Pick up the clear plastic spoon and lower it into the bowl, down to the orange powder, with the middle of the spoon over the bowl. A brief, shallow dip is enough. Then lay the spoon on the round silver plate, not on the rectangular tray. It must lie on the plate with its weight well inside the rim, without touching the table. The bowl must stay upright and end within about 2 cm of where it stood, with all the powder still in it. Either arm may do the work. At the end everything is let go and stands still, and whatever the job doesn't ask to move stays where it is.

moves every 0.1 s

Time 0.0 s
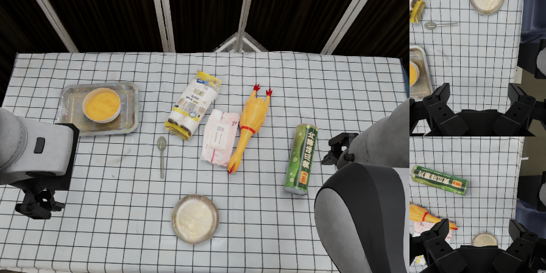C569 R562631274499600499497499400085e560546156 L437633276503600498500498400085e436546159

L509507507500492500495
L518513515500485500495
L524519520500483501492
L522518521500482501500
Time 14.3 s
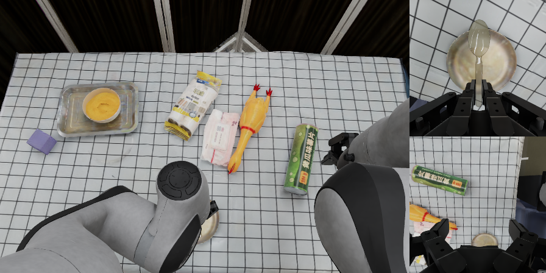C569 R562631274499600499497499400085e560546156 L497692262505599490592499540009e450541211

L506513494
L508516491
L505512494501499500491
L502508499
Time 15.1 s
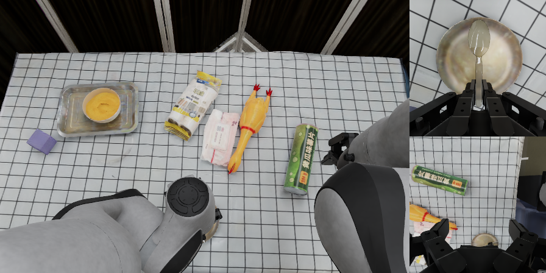C569 R562631274499600499497499400085e560546156 L500701259504600492592499540009e452544220

L502507499
L502507499
L501504500
hold
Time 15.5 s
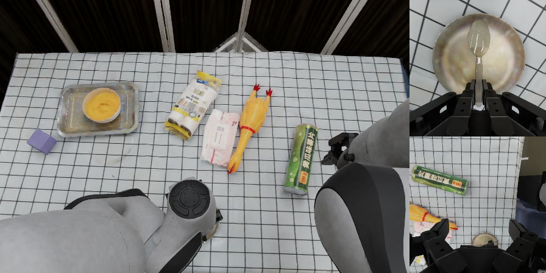C569 R562631274499600499497499400085e560546156 L500703259504600492592499540009e453546223

hold
hold
hold
hold
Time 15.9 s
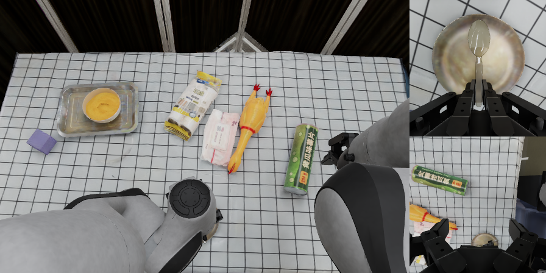C569 R562631274499600499497499400085e560546156 L500703259504600492592499540009e453546223

hold
hold
hold
L500500500500500501519
L500500500500500501519
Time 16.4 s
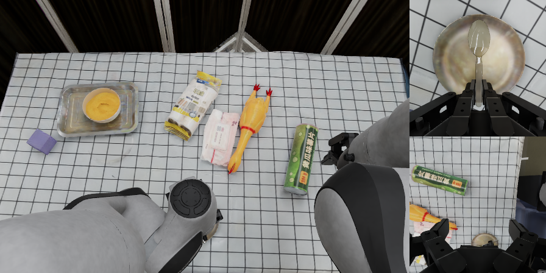C569 R562631274499600499497499400085e560546156 L500703259504600492592500540013e453546223

L501500501500500500519
L500500501500500500510
hold
hold
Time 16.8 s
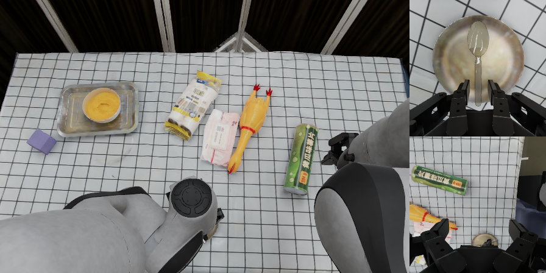C569 R562631274499600499497499400085e560546156 L500703259504600492592500540028e453546223

hold
hold
hold
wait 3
L500490500500500500523
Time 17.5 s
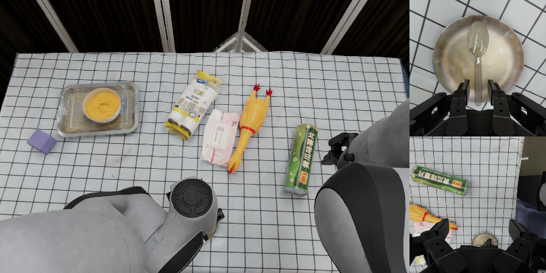C569 R562631274499600499497499400085e560546156 L500702259503600492591500540029e453545221

L500480500500500500523
L500462499500500500540
L498454498500500500533
L498455497499500499536
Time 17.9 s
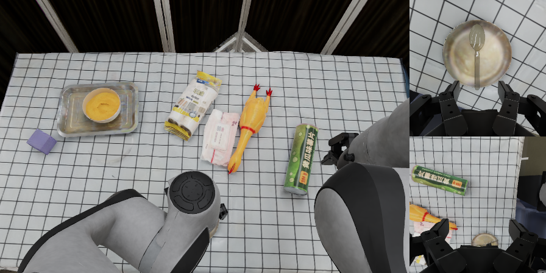C569 R562631274499600499497499400085e560546156 L500687260503600492591500541061e450540205

L498461498499500499528
L500481499499500500519
L500494500500500500510
L500503499
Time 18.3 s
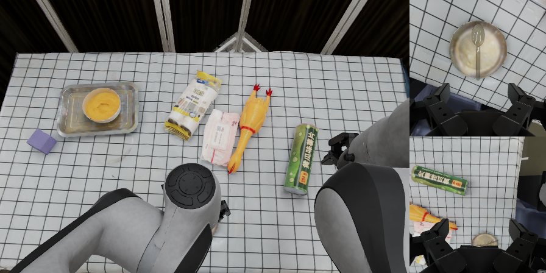C569 R562631274499600499497499400085e560546156 L500680259504600491591500541085e448539194

hold
hold
hold
hold
hold
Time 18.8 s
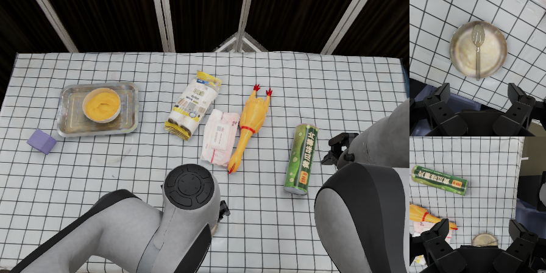C569 R562631274499600499497499400085e560546156 L500680259504600492591500541084e448539194

hold
hold
hold
hold
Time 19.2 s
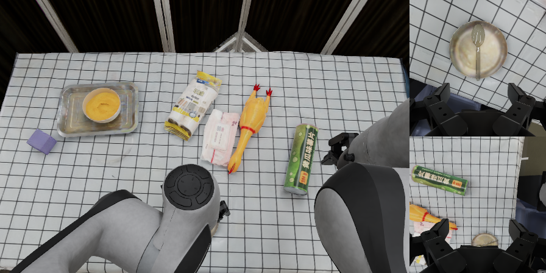C569 R562631274499600499497499400085e560546156 L500680259504600492591500541084e448539194

hold
hold
hold
hold
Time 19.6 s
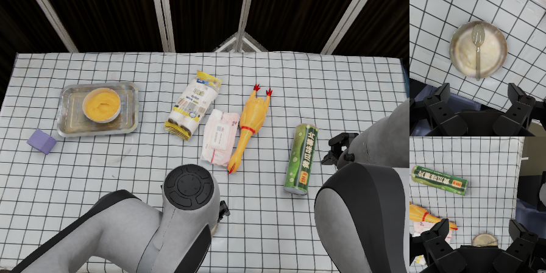C569 R562631274499600499497499400085e560546156 L500680259504600492591500541084e448539194

done
